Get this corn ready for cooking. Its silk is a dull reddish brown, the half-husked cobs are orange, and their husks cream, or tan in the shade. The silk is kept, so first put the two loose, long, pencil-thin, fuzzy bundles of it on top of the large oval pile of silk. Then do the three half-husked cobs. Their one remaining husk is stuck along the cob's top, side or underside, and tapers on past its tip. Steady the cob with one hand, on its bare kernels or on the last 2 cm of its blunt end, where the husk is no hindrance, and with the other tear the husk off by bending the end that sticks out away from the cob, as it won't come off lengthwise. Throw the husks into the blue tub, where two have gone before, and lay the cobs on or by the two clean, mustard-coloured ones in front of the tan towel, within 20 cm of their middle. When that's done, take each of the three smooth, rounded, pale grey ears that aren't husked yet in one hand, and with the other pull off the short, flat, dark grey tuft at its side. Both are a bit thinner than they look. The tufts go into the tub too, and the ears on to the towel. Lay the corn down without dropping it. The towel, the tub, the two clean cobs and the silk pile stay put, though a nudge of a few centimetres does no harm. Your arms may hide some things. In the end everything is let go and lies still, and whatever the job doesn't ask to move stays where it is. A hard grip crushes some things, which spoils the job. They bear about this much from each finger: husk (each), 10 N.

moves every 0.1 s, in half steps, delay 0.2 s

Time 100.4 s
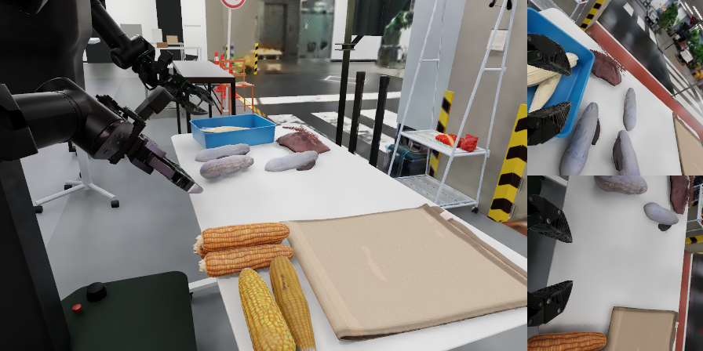C523 R465588439562570535550499413064e416519334 L455571561586549484456553427040e347473570

R490502628502482500500e499586603 L507488445530536480500e521504509
R488504627500482500500e502576611 L509486444530536478500e521504507
R488500618502484502500 L510488448530534480500
R491502608502486500500 L508490451528532482500
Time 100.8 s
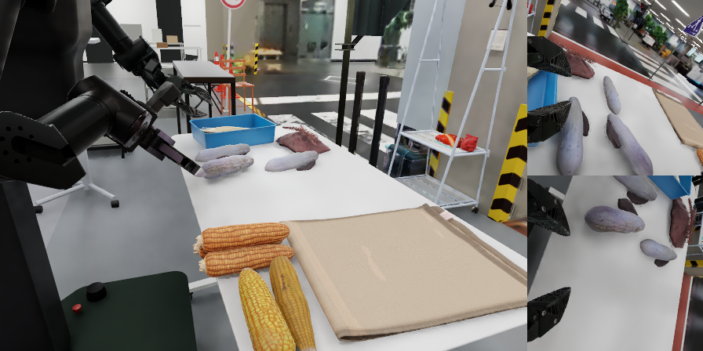C523 R461590464556571543561499421075e416537353 L457568549586541470450573455037e350474572

R494502583500488500500 L509486461520526483500
R492502563500490500500 L510486470516520486500
R499500538 L508490485511512491500
R499500522 L509490493505504495500
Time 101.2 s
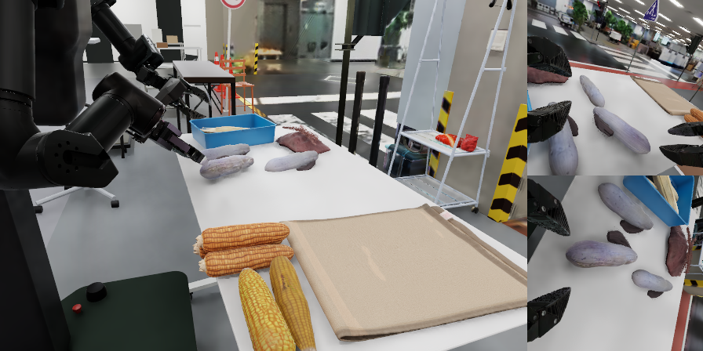C523 R459590483551571548568500427075e418545370 L457567539583538459452585480037e352476573

R501500510 L505494495504504498500
L505494493503504496500
L504496498
R504498500 L504496500
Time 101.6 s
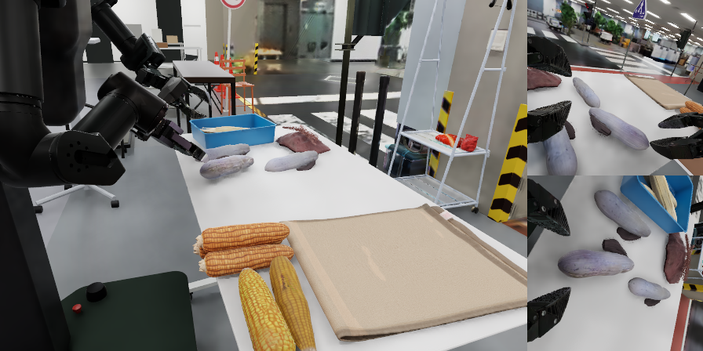C523 R458591488551571549569501428075e419547374 L458566537582537456453587486037e352476573

R504498500
hold
hold
hold
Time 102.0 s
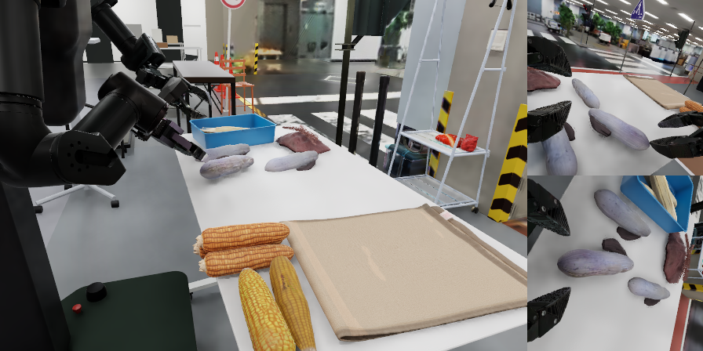C523 R458590488551571549569500428075e419547374 L458566536582536456454588487037e352476573

R514520512
R525536521
R522532517
R518526516
R516524516
R516524512
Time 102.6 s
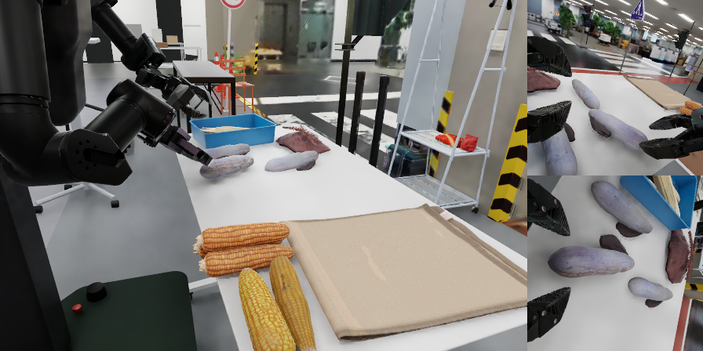C523 R462596491551571549569500428075e421547377 L458566536582536456454588487037e352476573

R511518511498498500500
R509514509
R507512509
R507512507
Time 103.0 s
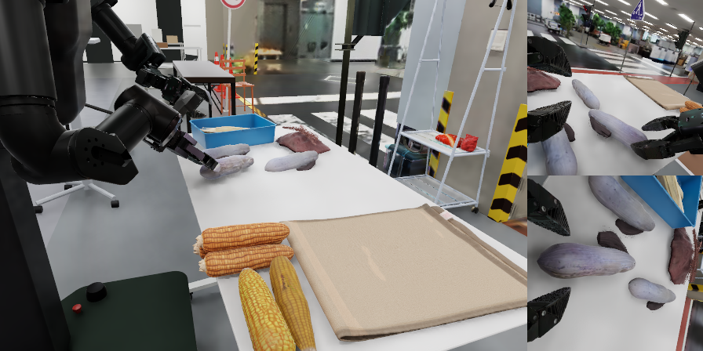C523 R465600493551571549570499428075e422547379 L458566536582536456454588487037e352476573

R505512507
R507510509
R505508505e516498502
R502504504502500500460e514496498
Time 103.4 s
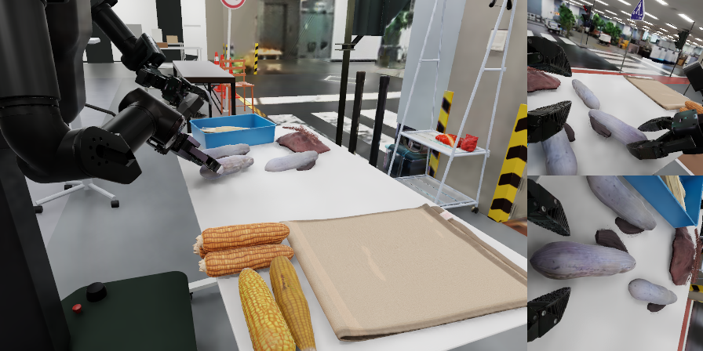C523 R467602494551571549570499428075e424548381 L458566536582536456454588487037e352476573

R502502498500500500460
R498504498498500500460
R500502500500500500460
R500502498500500500460
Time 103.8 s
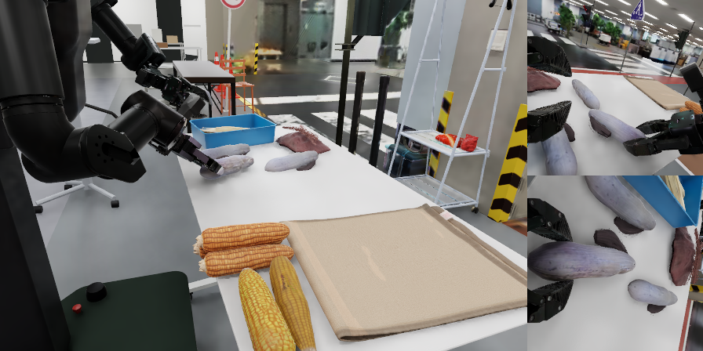C523 R467603495551571549570500428053e425547381 L458566536582536456454588487037e352476573

R500502498500500500460
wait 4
R500480498
R500462498
R519438494502482504490
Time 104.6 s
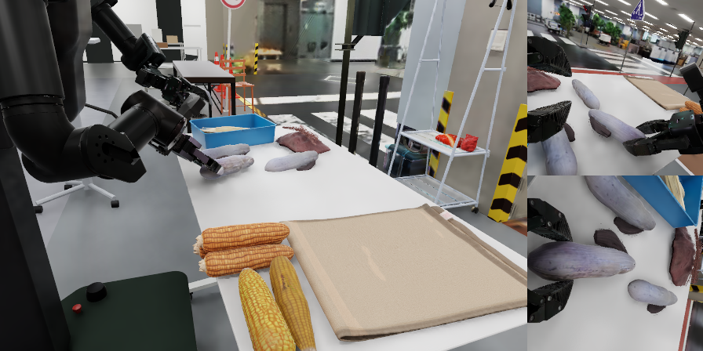C523 R467602495551571549570500428053e426547381 L458566536582536456454588487037e352476573

R538428485505466507490
R575436471506460501490 L504506485501502496500
R577454468506454503490 L508510471503504494500
R574468463505452505490 L515518440502508488500
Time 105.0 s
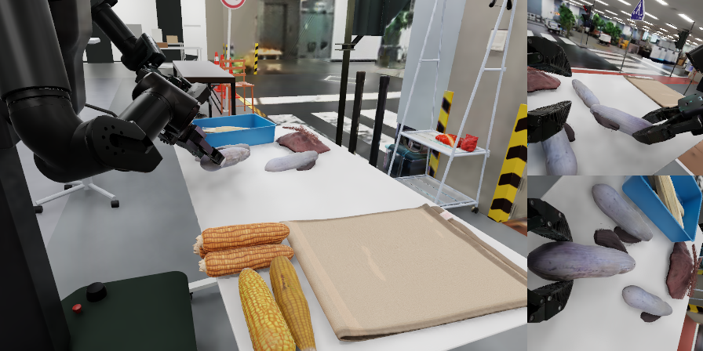C523 R469594492537573557581505442053e435543375 L459566536583536456455589487037e353477573

R578468462504452503490 L519524423504510483500
R574472463504452503490 L520532403503512479500
R568474463503454506490 L523534396503512477500
R559480471502462504490 L520534401504512481500
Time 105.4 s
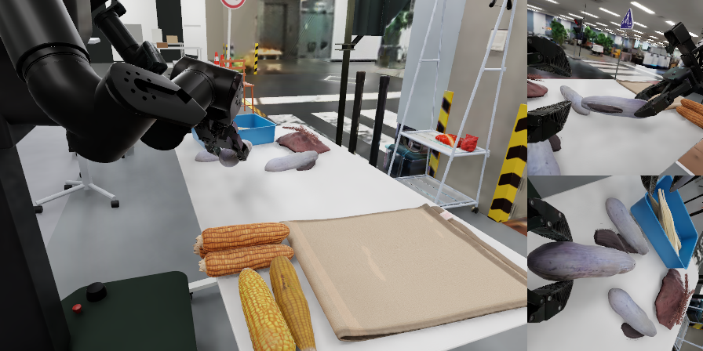C523 R480588485508572569596512476053e454528364 L463569525584528454465594493037e359483574

R550482478502468502490 L516530415504510483500
R529490486500478502490 L510524438502506488500
R523490493500488502490 L506520451501506492500
R510492499502492502490 L504514471501504496500
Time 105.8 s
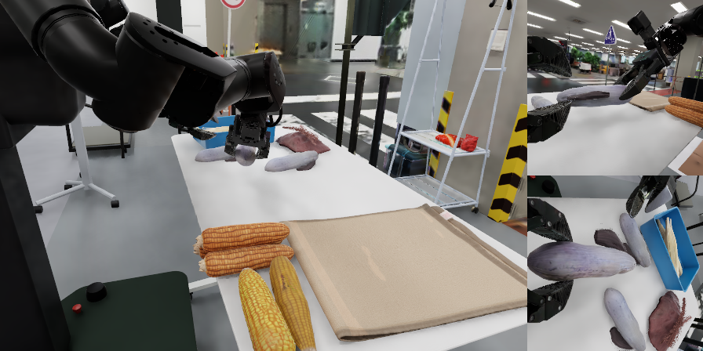C523 R489585479487571569599516502053e463517362 L468574508584517449479598498037e370495574

R510492501502494500490 L502510482502502498500
R502494504 L499506492
R503494506 L497504494
R499494506 L498504496
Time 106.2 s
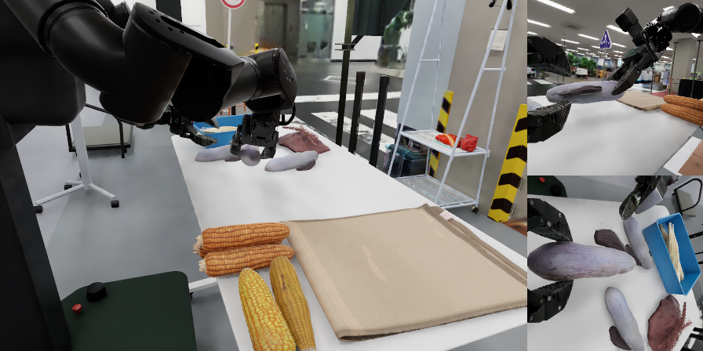C523 R492584477482571569598517507053e465515362 L469575503584514447483598499037e374499573

R499494506 L498504496
R499494506 L498504496
R499496506
R499496504
hold
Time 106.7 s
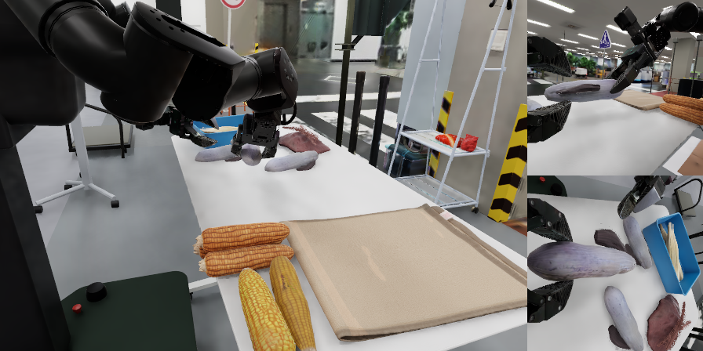C523 R492584478482570569598517508053e466515362 L469576502584515447483598499037e374500573

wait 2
L524504485498502498500
L549508470498502496500
L564506462497502494500
L562504466
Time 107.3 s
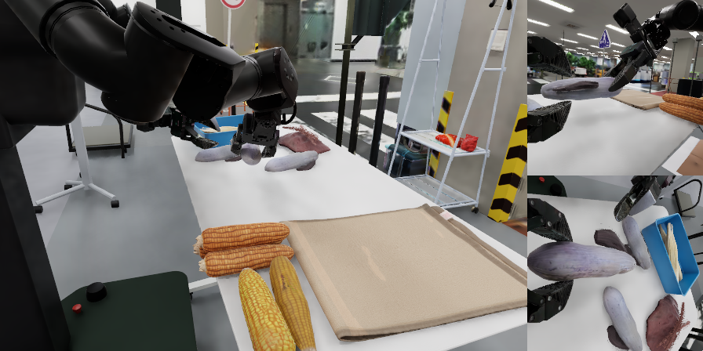C523 R492584478482570569598517508053e466515363 L471577500583514446483598499037e376501573

L540502481
L527498489
L523500493
L517496494500500496464
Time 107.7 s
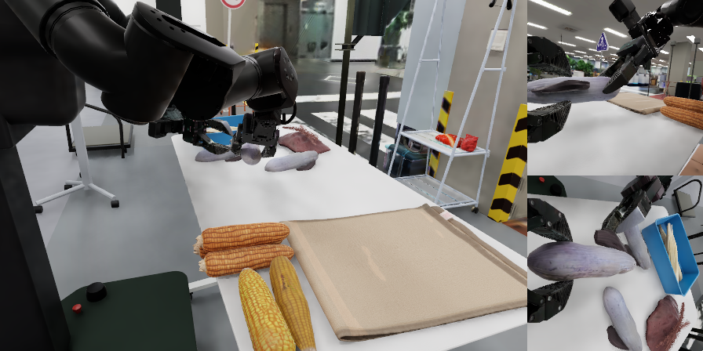C523 R492584478482570569598517508053e466515363 L480579494583512445484599498037e384507570

L508496501500500496464
L504498501500500500473
L502496500500500500492
L502496500
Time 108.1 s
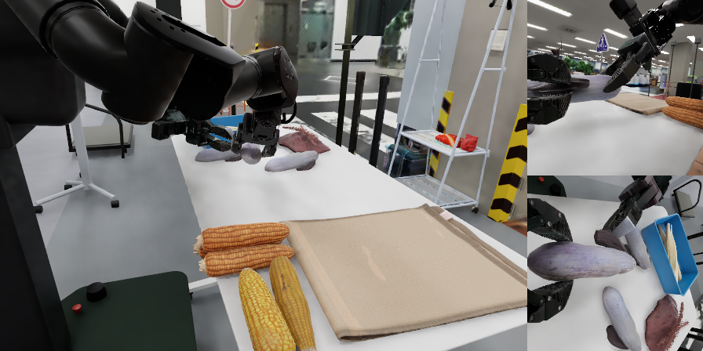C523 R492583478482570569598517508053e466515363 L483579493583511446485599498007e385509569

L502496500
L502496500
L490494499
L476492499
R502504498 L467494496
R506506497 L467496492
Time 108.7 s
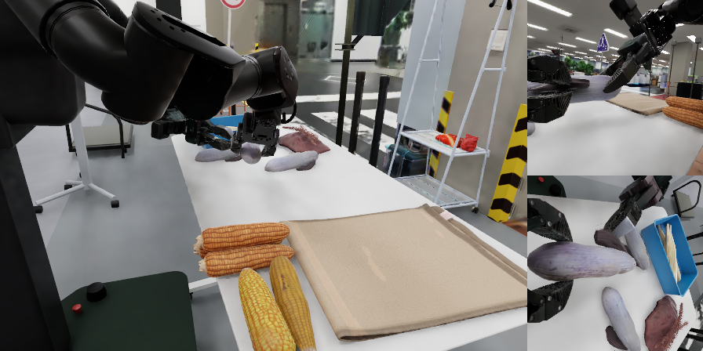C523 R491583479482570569598517509053e466515363 L482578494583511446486599498005e385508570

R504504498 L471500492
L478504501
L482504500
L482502500
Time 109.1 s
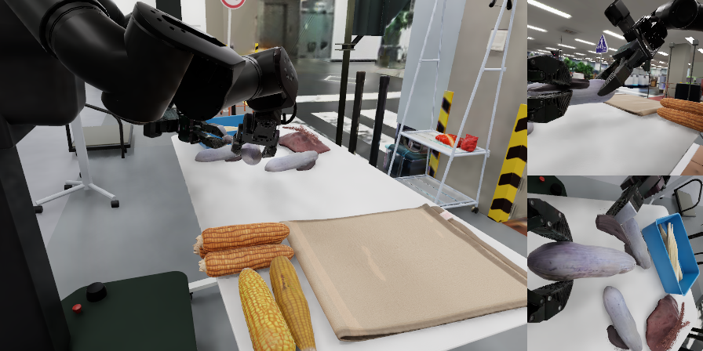C523 R492584478482570569598517508053e466515363 L477577493583510445486599498005e382507570

L482502500
L480504500
L486504500
L492506501
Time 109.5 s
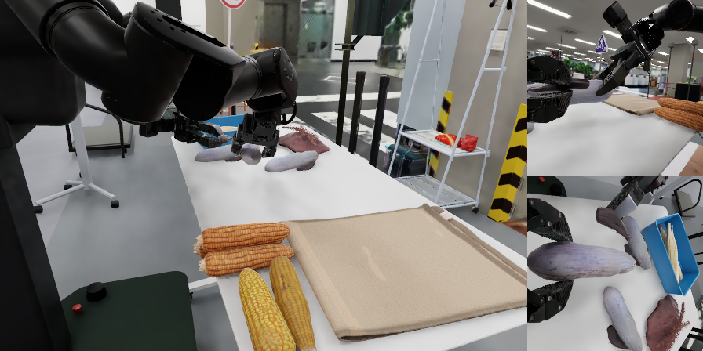C523 R492584478482570569598517508053e466515363 L474576492583510445486599498005e380506571

L496504500
L496504502
L496504502
L496504502
L498504500
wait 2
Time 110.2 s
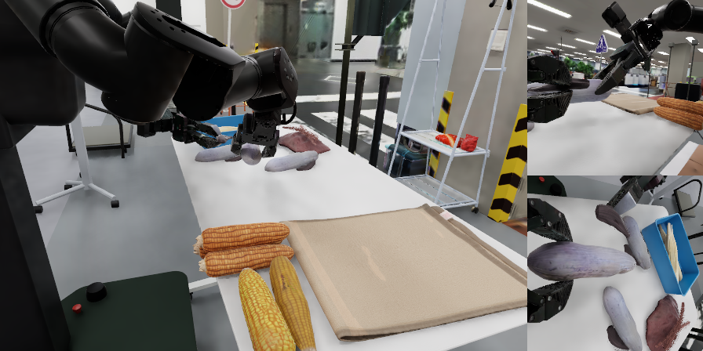C523 R492584478482570569598517508053e466515362 L473577492583511446486599498005e379505571

hold
R512500482500504500490 L497500521497498508496
R524502463500508500490 L495498541496498515496
R546506430500516498490 L496488581493498525496
R559506408500520496490 L497482605492496535496
R569510389498524496490 L500478633493494539496
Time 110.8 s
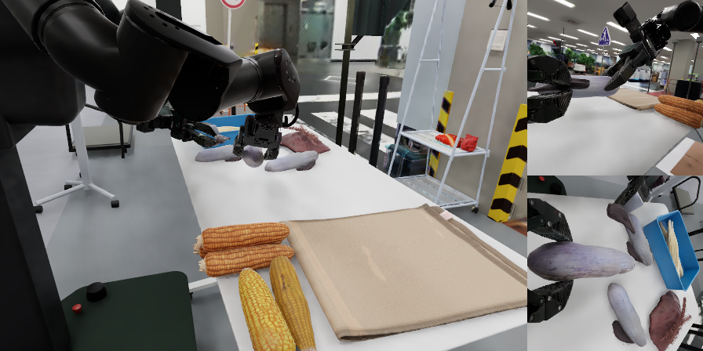C523 R495584473485570570598517504053e464513359 L470578498582517445476597495005e376501573

R571508386498526496490 L500476633491496539496
R574510382498526496490 L501476641491494539496
R574510380498526496490 L499476639491494539496
R574512380498526496490e465484458 L497478639491496541496
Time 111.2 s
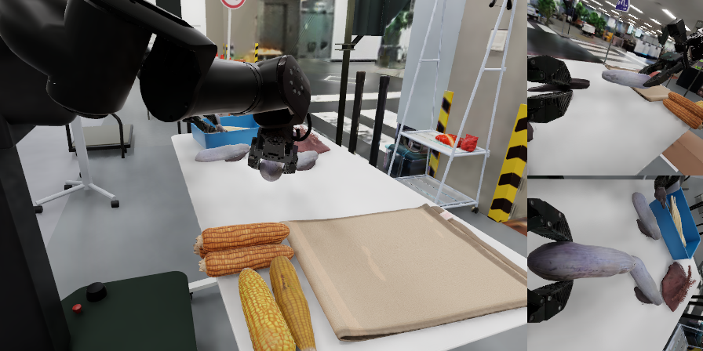C523 R507585453498570571598515489053e458508347 L468576521574538445447584486005e367488575

R574512380498528496490e468488466 L499478641491496541496
R572510380500528498490 L499478641493494539496
R572510378498526498490 L499482635491494539496
R572510378498526496490 L499518607494496531496
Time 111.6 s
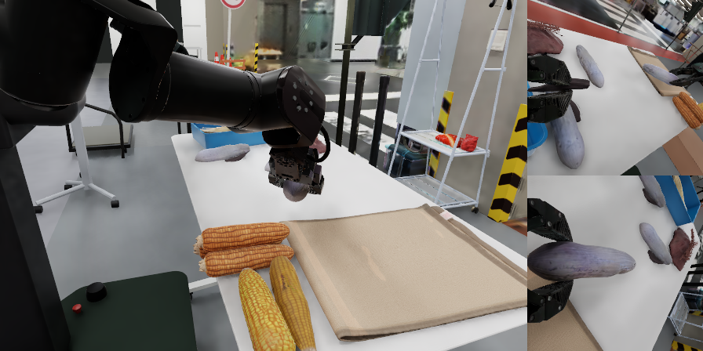C523 R522587430512571570595513471053e452504339 L464573548559556442423560479005e367485576

R574510380498526496490 L504552582497496523496
R571512376498526496490 L499568538498498512496
R572508378498526496490 L498568516e537554487
R572508378498526498490 L496550502e519542488
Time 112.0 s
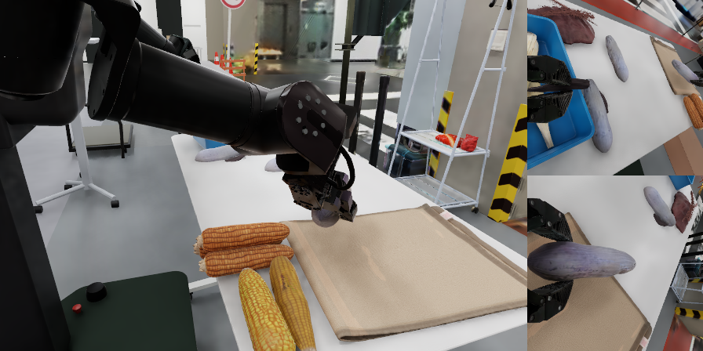C523 R536589407525571566589511455053e449502336 L464578567549564440413542474005e376491576

R574508380500528496490 L500528500
R573508386500526496490e506526519 L502510502500500500538
R569508389500524496490 L504502500500500500538
R549528425502520498490 L504498498500500500531
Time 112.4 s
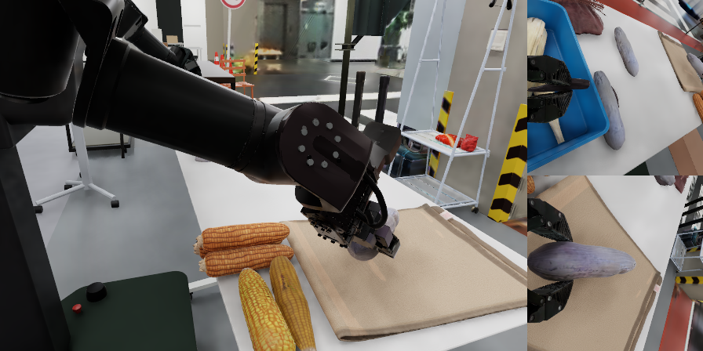C523 R549591383538571560580508440053e450503337 L463586568548565441412541474008e381498574

R529550456500512498490 L504498500500500500514
R511544489 L504496501
R503530496 L504496501
R506510497500500500520 L504496500
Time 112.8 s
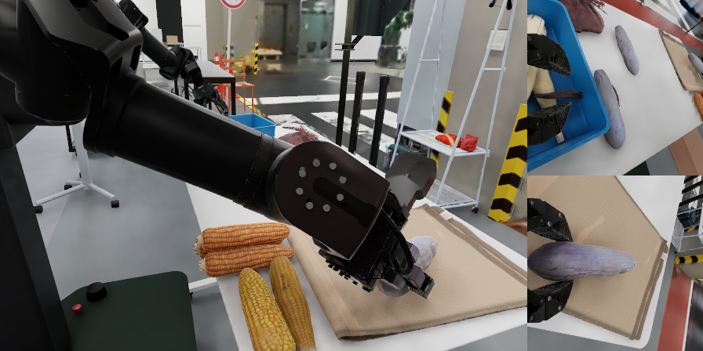C523 R557598370545570555573507432053e453510343 L463587568547565441412540474041e381499574

R504504498500500500520
R502500498500500500518
R500502498500502502508
hold
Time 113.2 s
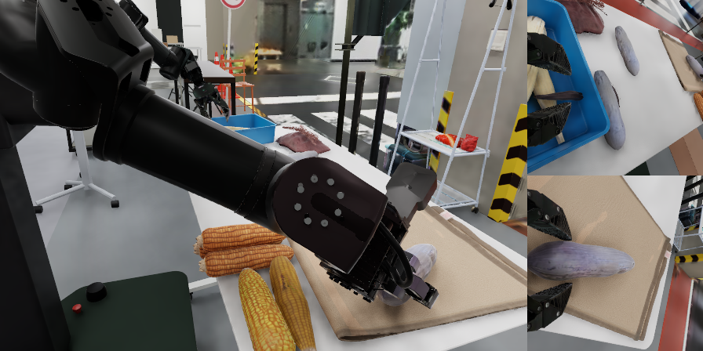C523 R558600370545570555573507432067e454512346 L464587568547565441412540474042e381499574

hold
hold
hold
hold
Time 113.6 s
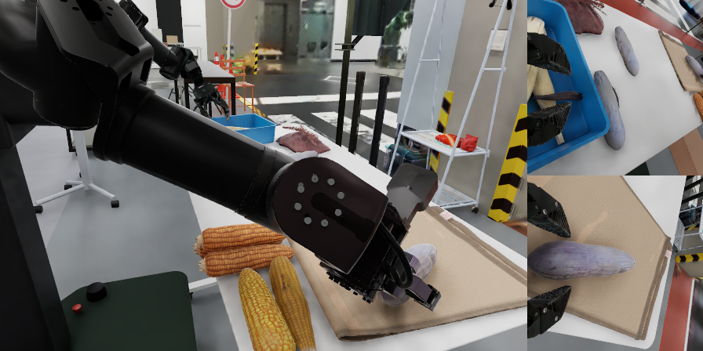C523 R558600369545570555572508431072e454511345 L464587568547565441412540474042e381498574

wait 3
R495482495 L500482500
R491462491 L500466500
R479432495 L517442492501500506500
R469414510 L534430482501502512500
R457440558498500500500 L570426461502504520500
R452478599500504500500 L589440451503502528500
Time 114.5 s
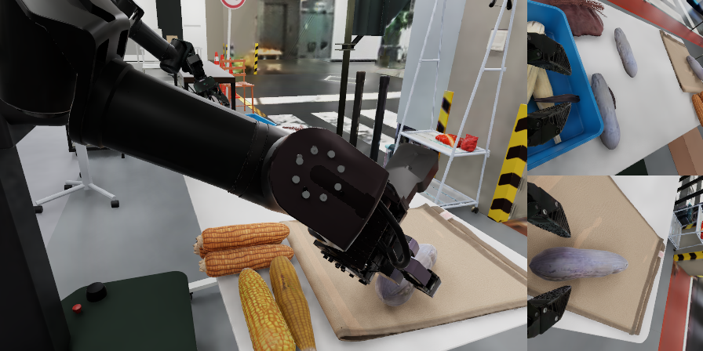C523 R555591369546570555571508430072e450505338 L465580567544568441410536474042e379493575

R441504628502502502500 L601438439503504528494
R445508624500502502500 L600442443504506530494
R451506627502502502500 L593446450503504528495
R454506629504504501500e494538513 L583454457505502524500
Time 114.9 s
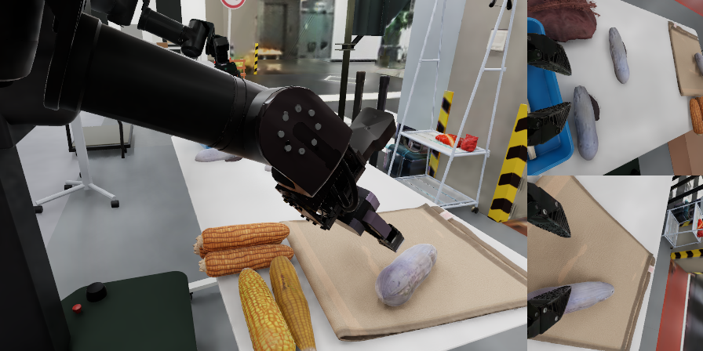C523 R547586387549570552568507427072e444499332 L480569559527577443404516476040e386489575

R452506629504504501500e495550521 L563466472504502518500
R454504629504504501500 L548476478502502514500e566506476
R455502628504504501500 L529488490501500510500
R456500630504504501500 L519492492500498504500
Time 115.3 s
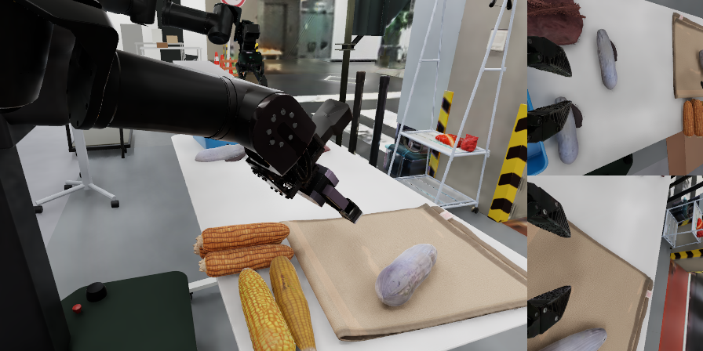C523 R539588411551570550564508424072e444506335 L495561551512582444402500479037e403488572

R454502631504504501500 L506500499
R454504631504504501500
R454504631504504501500
R454504629504504501500e498576581
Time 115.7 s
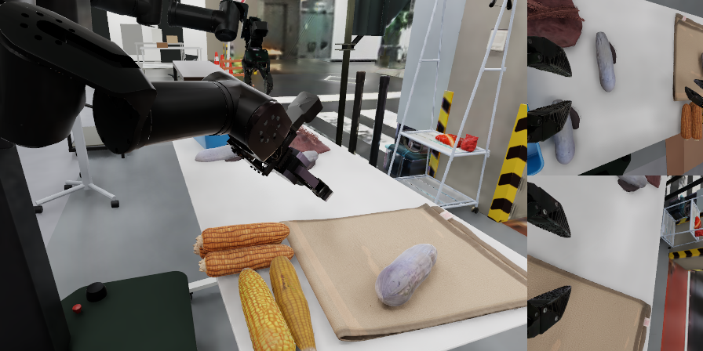C523 R531589436553570548560509421072e445518344 L498560549510583445403497477037e408489570

R454504629504504501500e493574590
R455502628504506501500
R455506626
R455508626502504502500
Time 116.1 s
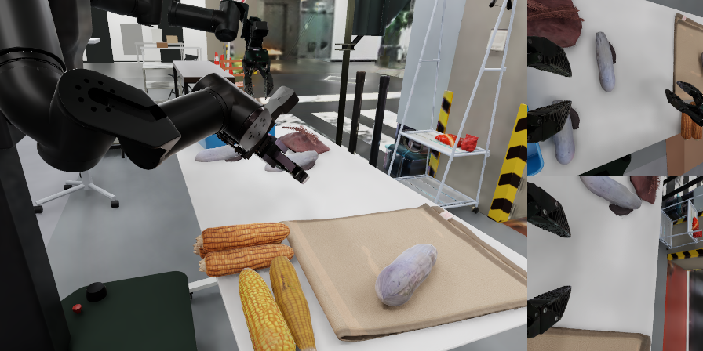C523 R522590461555569547557511418072e445531360 L498560549510583445403497478037e408489570

R455508624502506502500
R453508627504506501500
R456508618
R459510608502504502500
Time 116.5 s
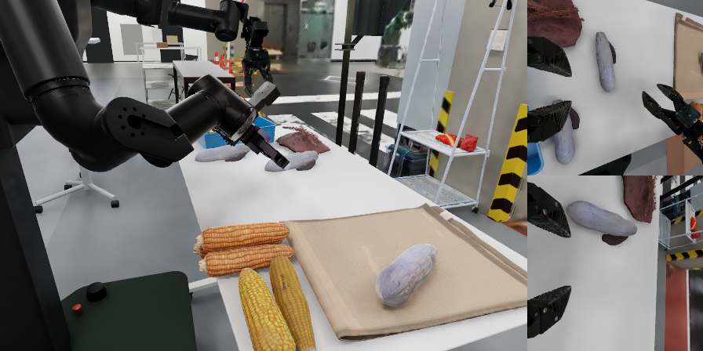C523 R514592485557569545553512416072e444540380 L498560549510583445403497478037e408489570

R470506584
R474506566500504502500
R487504538
R489504526e516492514
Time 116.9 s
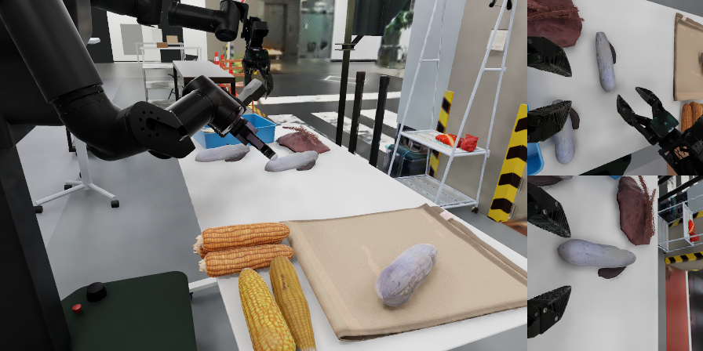C523 R507593505558569544550513415072e442543397 L498560549510583445403497478037e408489570

R499504506e518492498
R504504498
R501504496
hold
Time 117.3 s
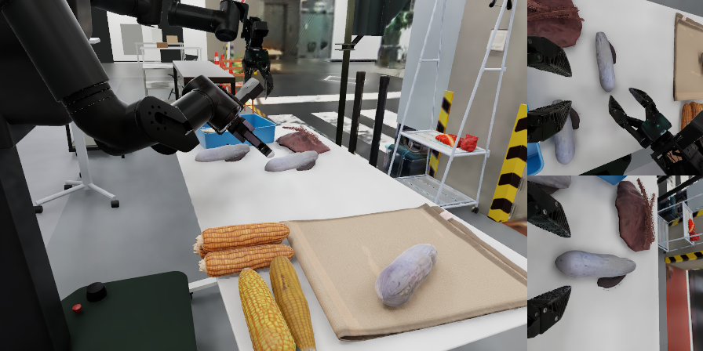C523 R506593509558569544549514414072e443542401 L498560549510583445403497478037e408489570

hold
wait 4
R515520510
R529534521
R525530519
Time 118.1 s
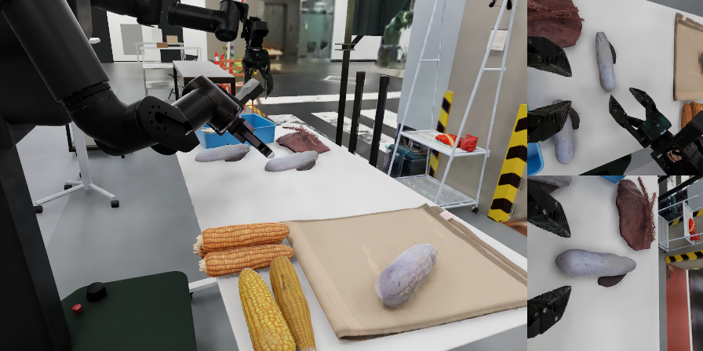C523 R506594509558569544549513414072e444542401 L498560549510583445403497478037e408489570

R520522516e524484515
R518522516502500502500e528484513
R520520512
R515518508
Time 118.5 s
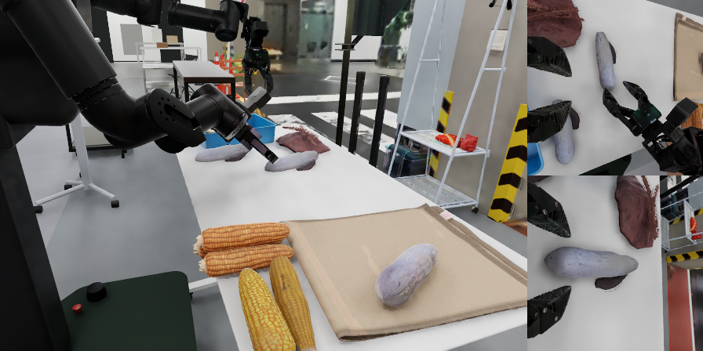C523 R511600513558569544549514414072e446540405 L498560549510583445403497478037e408489570

R509512511
R507508509
R507508509e519486510
R507508511e523484509
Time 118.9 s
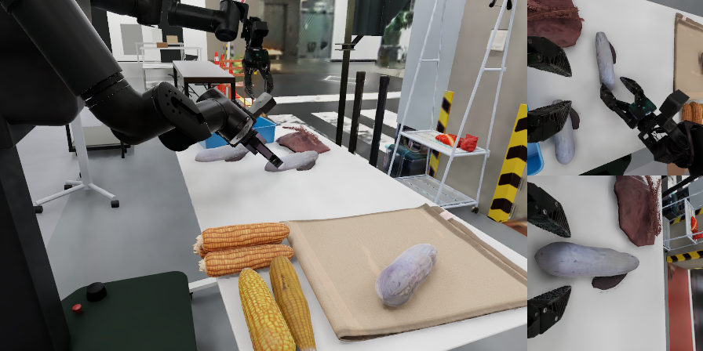C523 R514604514557569544549514414072e449538407 L498560549510583445403497478037e408489570

R513508506
R507506505
R501502506500500500460
R499498504500500500460
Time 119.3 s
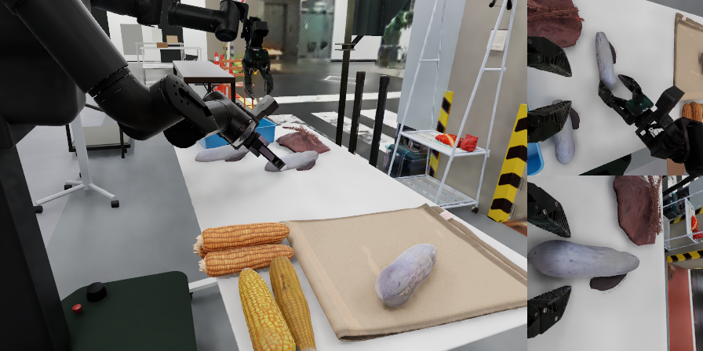C523 R516606515558569544549514414072e451536409 L498560549510583445403497478037e408489570

R499498504500500500460
R498500502500500500460
R498500502500500500460
R498500500500500500460
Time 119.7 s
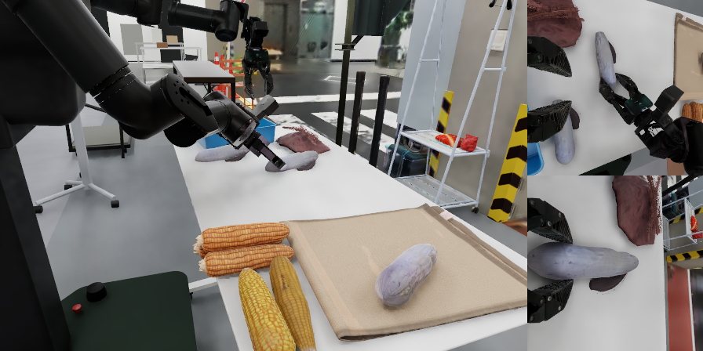C523 R516605516558569544549514414053e451536409 L498560549510583445403497478037e408489570

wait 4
R498480500
R498460500
R499440490494488487490
R501430476489476473490
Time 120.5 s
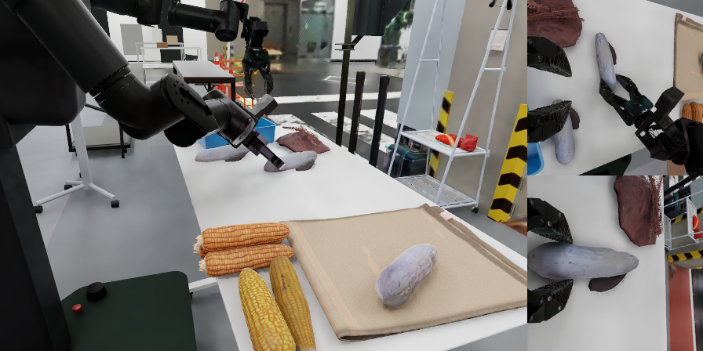C523 R515604515557570543549513414053e452536408 L498560549510583445403497478037e408489570

R496448464484468466490
R489466463481466462490e536476435
R483478462479466462490e535472439
R485478464479464462490
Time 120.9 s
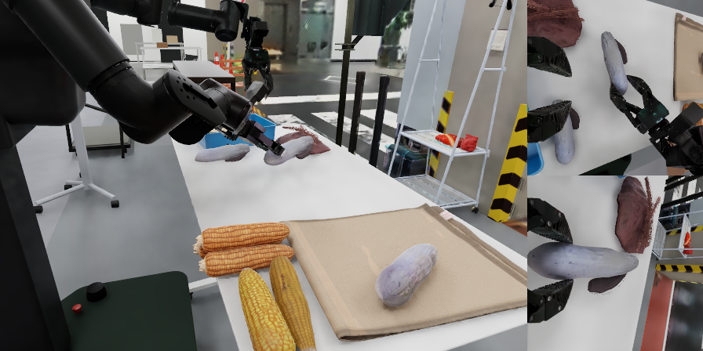C523 R514594510562563547563495423053e456534398 L498560549510583445403497478037e408489570

R485478464479464464490
R485478462479466464490
R485478462479464464490
R485478462479464464490
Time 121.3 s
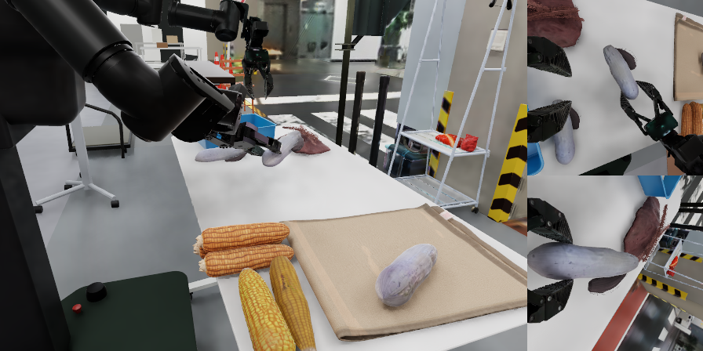C523 R511591502565554553575466443053e463528387 L498560549510583445403497478037e408489570

R487478459479466462490 L504502483499502504500
R483480462479466462490 L510502465497504508500
R483482462479464464490 L520500431496508513500
R483482460479466464490e512460454 L525500410494508517500
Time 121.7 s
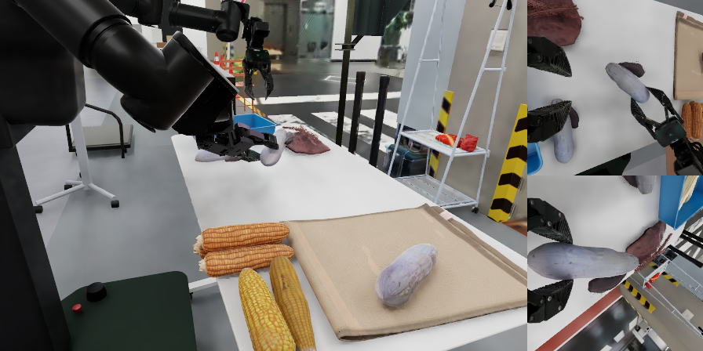C523 R507587494564545562573439470053e467521377 L498560547508583444403495478037e410489568

R487482459480468466490e509462457 L533500391493510521500
R483486464482470470490 L534500387493512523500
R490486471487476475490 L533500395493510521500
R493490477488482481490 L531500406494508519500
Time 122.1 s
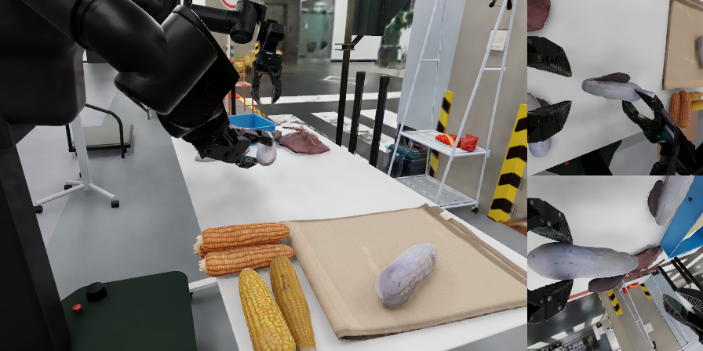C523 R504584486558540571559419497053e470513369 L503561529493580441403480485037e423490560

R496492486493490489490 L524502431496504515500
R499492494497494492490 L519500443495504511500
R500494498499496494490 L510502470497502506500
R501494496498496496490 L508502481
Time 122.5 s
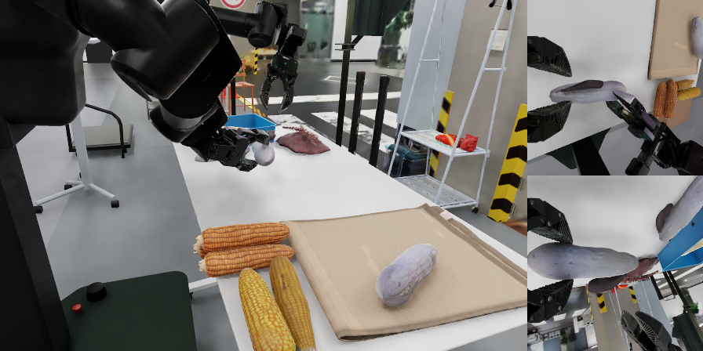C523 R502583482555538574549413509053e471508365 L508561511479576438406468492037e438492546

R502492498 L501502494
R504492501
R502494504
R502494502
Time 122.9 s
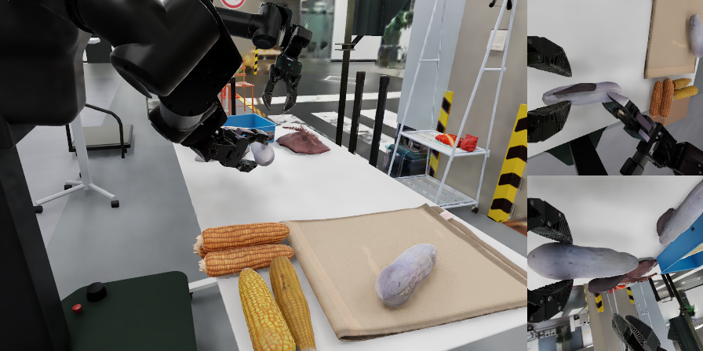C523 R502582481554539575547413511053e471507365 L510561507477575438406466493037e441492541

R502494502
R502496502
hold
hold
